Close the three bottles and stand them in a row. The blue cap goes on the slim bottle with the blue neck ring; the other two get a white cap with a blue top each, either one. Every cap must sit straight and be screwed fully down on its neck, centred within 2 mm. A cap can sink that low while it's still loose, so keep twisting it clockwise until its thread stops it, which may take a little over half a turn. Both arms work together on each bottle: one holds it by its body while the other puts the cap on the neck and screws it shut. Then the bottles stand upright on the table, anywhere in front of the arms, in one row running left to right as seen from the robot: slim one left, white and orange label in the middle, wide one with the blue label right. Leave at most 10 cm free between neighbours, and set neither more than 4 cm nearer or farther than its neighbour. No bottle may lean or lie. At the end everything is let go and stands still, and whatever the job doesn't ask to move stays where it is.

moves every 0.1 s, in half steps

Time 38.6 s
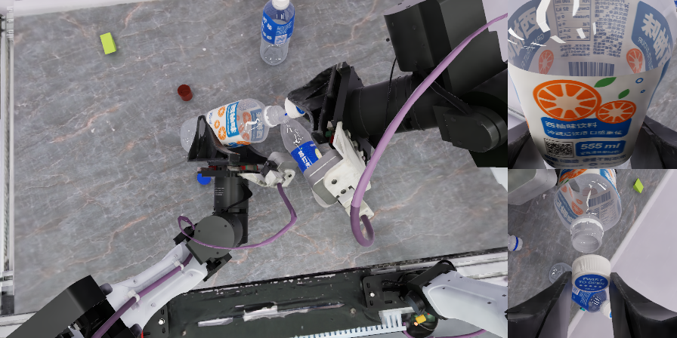C580 R511609290425566501440431540029 L482634297502486599566574509053

R504504500
R504504500
R504504500498502498504
R504504500
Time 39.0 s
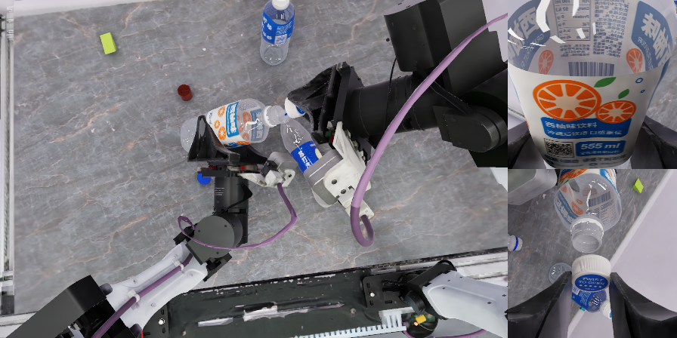C580 R511609290425566501440431540029 L482634297502486599566574509053

R502506500500502500490
R502506502
R500514502
R496516502502504500504
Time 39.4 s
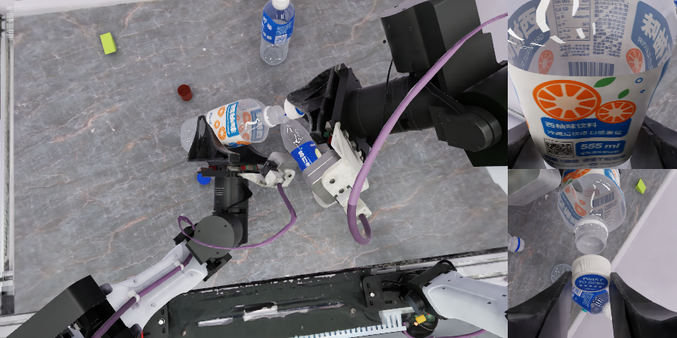C580 R511610290425567501439432541029 L482634297502486599566574509053

R488520503
R480520502502504502490
R476514500
R476512502
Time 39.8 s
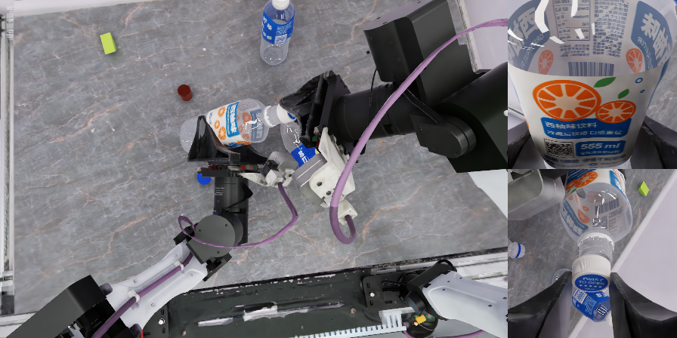C580 R509614290425566501439431540029 L482634297502487599565575508053

R478512502502504500504
R480516504
R484514503500504498490
R482514504
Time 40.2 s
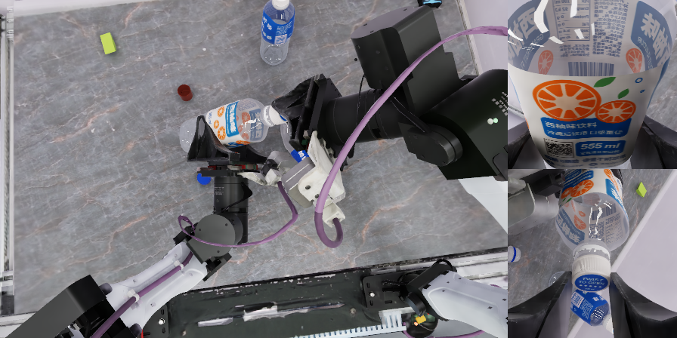C580 R506615289425567502440431540029 L481634297501488599565576509053

R484514501
R484514499496500500504 L504498500
R486516497478514500500 L504498500
R486516497462528501490 L506496499
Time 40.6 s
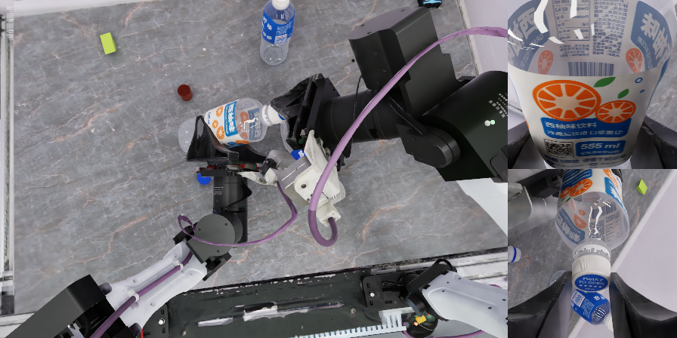C580 R506615290425567503441432544029 L481634297500488599565576509053

R484516497436552502490 L506498499
R482514498414568502490 L506496499
R482514500406576502490 L506496499
R482514500406576502490 L506496499
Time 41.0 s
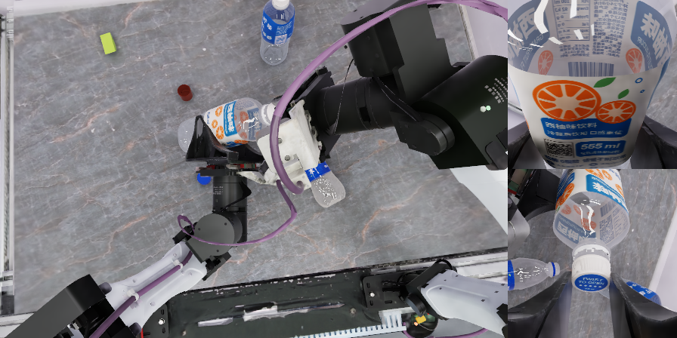C580 R505615290425566504460451578029 L481635297500488599565575509053

R484516497430554502490 L506496499
R484516495454534500490 L506496499
R486516495472516501490 L506496499
R486516497482508500490 L506496499
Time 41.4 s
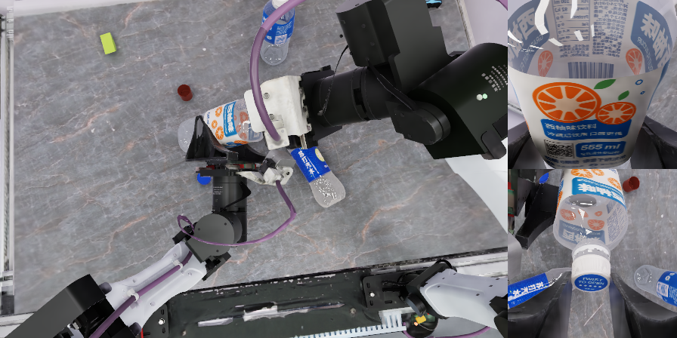C580 R505615290425566505476467591029 L481635297500488599565575509053

R486516497486504499490 L506496499
R486516497488502499490 L506496499
R486516497490500499490 L506496499
R488514497494498499490 L506496499
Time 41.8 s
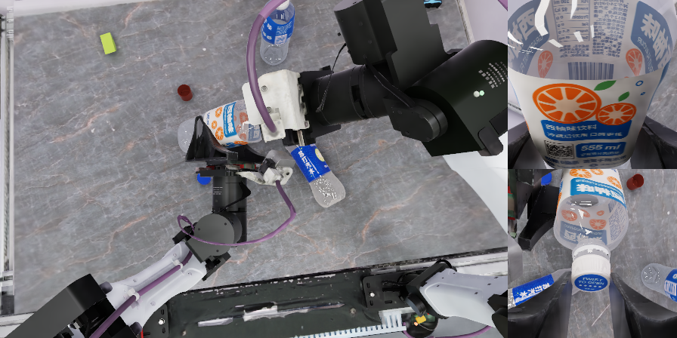C580 R504615290426567504479471593029 L481635297500488599565575509053

R488512497 L506494499
R488512497 L506494499
R488512497 L506494499
R488512499 L506494499
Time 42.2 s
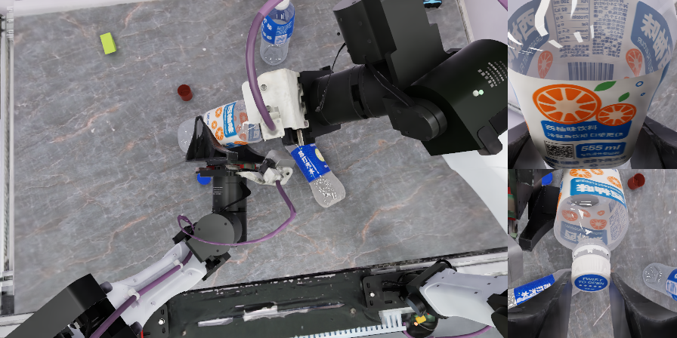C580 R504615290426567504479472594029 L481635297500488599565576509053

R488512499 L506494499
R488510499 L506492499
R488510499 L506492499
R488510499 L506492499
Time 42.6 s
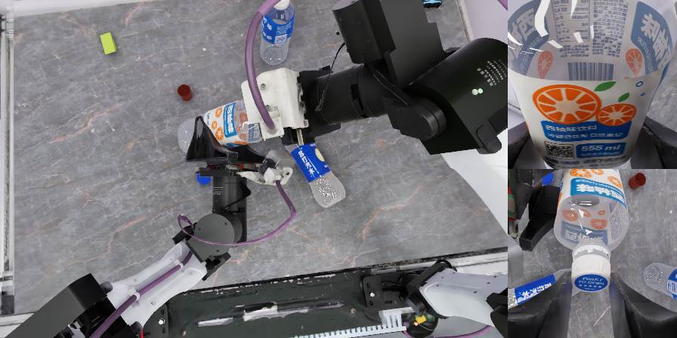C580 R504615290426567504479472594029 L481635297500488599565576509053

R488510499 L506494499
R488510499 L504494500
R488510499472520503490 L504492500
R488510499444542503490 L504494500
R488510499424560505490 L504494500
R488512501414570504504 L504496500
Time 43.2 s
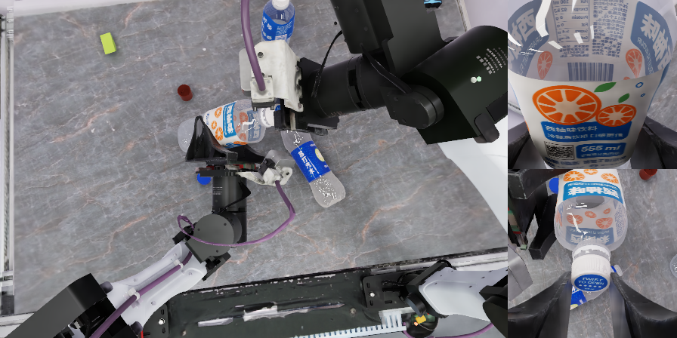C580 R504615290426567504498492600029 L480635297500488599565575509053

R488514501410572506490 L504496500
R488514501408574506493 L504496500
R488512501408574506493 L504496500
R490512499408574506493 L504496500
